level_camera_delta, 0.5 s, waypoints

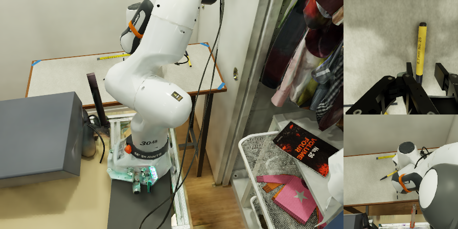R -138 948 1048, 0 100 -1, 12 -1 -99, 38. Camera 932, 0 76 65, 100 0 0

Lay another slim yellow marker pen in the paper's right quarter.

R500510502500500500462
